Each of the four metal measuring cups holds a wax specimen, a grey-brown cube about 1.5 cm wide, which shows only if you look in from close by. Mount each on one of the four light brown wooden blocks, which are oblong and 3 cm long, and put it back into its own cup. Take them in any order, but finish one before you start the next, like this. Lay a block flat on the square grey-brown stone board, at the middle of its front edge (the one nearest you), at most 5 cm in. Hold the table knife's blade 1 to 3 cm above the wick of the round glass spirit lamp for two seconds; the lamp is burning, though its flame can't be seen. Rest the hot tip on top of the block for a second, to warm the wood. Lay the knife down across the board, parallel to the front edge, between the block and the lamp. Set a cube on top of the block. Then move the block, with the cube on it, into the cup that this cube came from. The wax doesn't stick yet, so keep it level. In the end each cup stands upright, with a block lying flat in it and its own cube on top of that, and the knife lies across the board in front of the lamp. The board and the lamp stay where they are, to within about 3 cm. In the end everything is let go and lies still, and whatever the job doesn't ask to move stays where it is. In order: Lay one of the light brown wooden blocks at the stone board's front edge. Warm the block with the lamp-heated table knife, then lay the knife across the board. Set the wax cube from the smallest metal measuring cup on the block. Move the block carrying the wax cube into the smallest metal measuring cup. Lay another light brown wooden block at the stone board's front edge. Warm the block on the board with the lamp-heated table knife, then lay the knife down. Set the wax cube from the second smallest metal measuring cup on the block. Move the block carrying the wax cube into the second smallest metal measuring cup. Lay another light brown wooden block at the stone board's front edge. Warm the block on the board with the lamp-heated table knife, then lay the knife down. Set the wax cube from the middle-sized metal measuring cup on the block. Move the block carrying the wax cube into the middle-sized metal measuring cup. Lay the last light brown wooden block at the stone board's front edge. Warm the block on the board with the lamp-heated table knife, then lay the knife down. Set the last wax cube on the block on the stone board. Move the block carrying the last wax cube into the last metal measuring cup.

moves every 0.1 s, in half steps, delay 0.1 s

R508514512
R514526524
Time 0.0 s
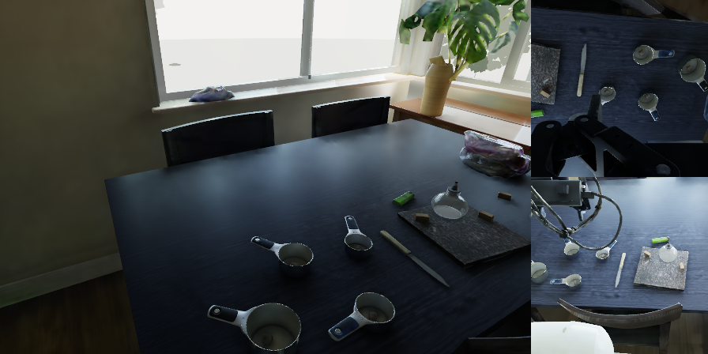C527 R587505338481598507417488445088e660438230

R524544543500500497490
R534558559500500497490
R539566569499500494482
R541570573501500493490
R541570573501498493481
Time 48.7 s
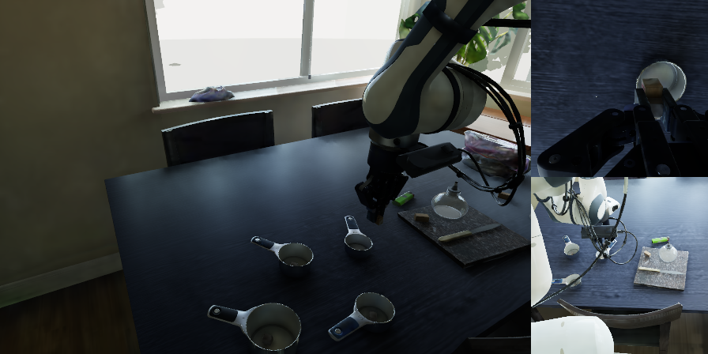C527 R556600397497600501415498447015e594455319

R478506495496500492490
R487510497496500492490
R493512496496500492490
R495514496496498492490
R494514495498498493490
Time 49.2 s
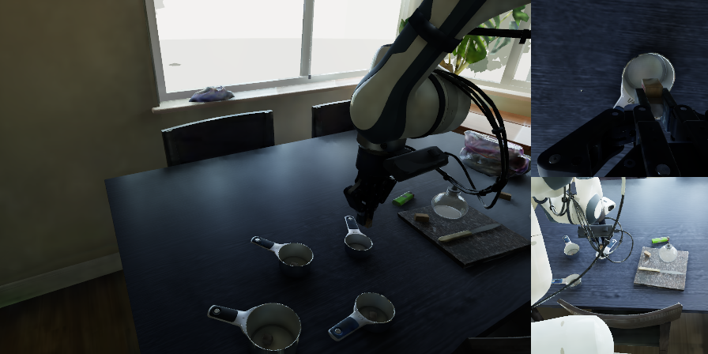C527 R552602397497600501416498446015e592458320

R494514495498498493490
R494514495498498493490
R495510496498500493490
R500506497498500493490
R503502497498500493490
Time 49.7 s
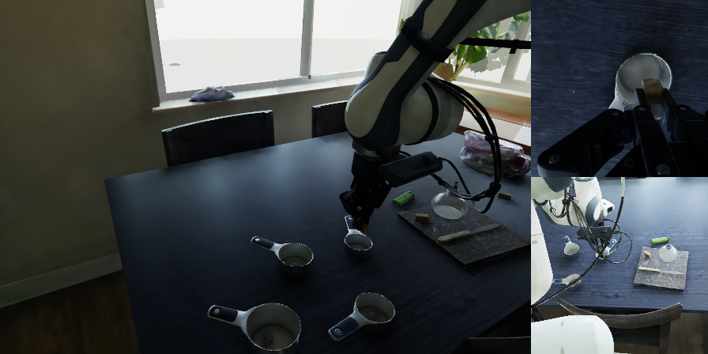C527 R551605397497600500416498445015e591459321

R503498497498500493490
R504496495498500493490
R504496495498500493490
R505498494499502494490
R504498495
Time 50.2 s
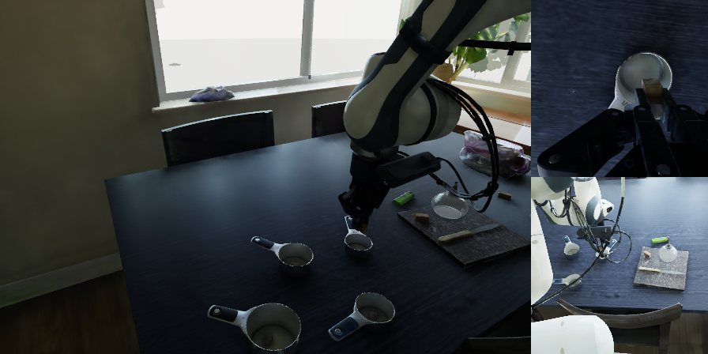C527 R550605397498600500416499445015e591460321

R504498495
R504498498
R506498499
R504498501
R504498501
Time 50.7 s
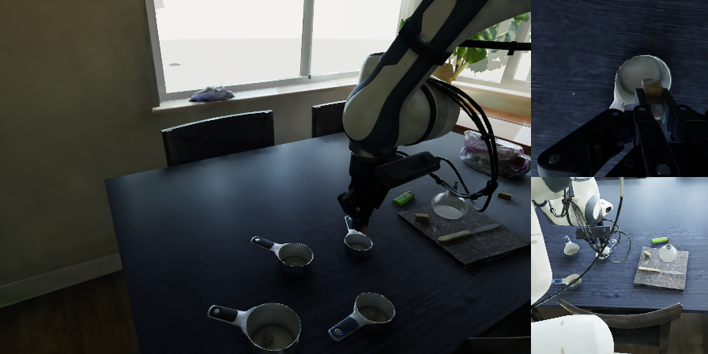C527 R551605397500600500416500446015e590460320

hold
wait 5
R498516499
R497536503
R497550500
R496556502
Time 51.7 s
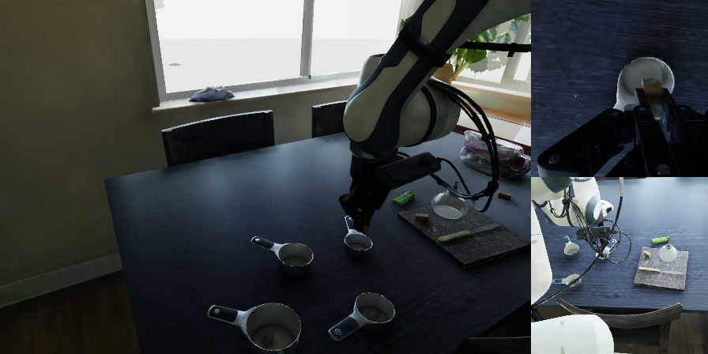C527 R552607396501600499416500446015e590461321

R492554506
R487540510
R484526513
R483516514503500505490
R483510514503500505490
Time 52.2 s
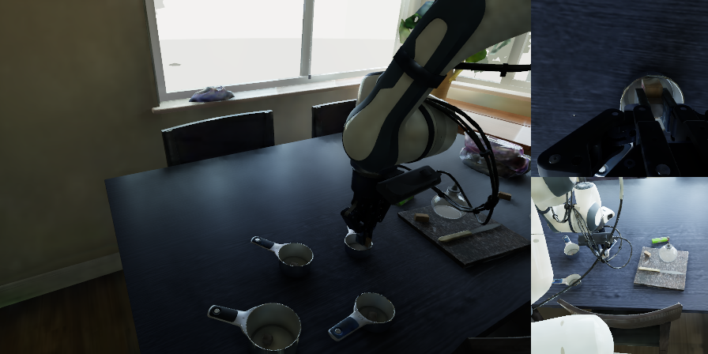C527 R553612395503600498416501446015e588464322

R483510514503500505490
R485510511
R491516508
R496520505
R500520503
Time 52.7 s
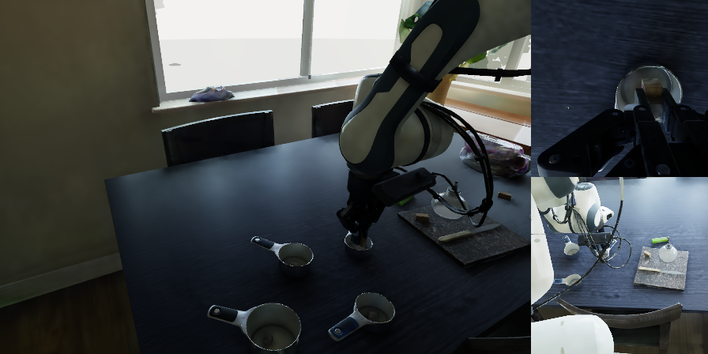C527 R551614396501600500416501445015e588466323

R502520501
R500514500
R499512502
R497510500
R497508500
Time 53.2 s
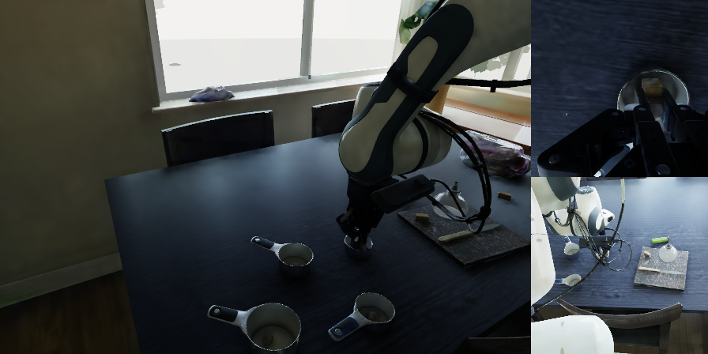C527 R551617396501600500416501445015e588468324

R498508499
R500506500499500502514
R500502500499500502507
R500500500499500502507
hold
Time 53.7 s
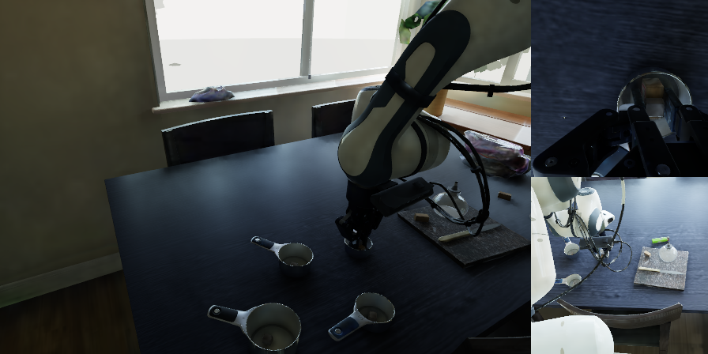C527 R551619397501600500416501445022e587470325

hold
hold
R502478494
R505458491
R506428489
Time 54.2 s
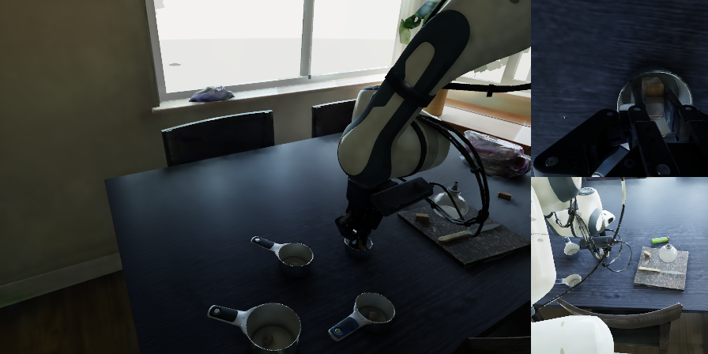C527 R551618397500600500416500446022e588468324

R507402488
R524392494498496499500
R540390499497490497500
R568414509497480495509
R589440514495470493509
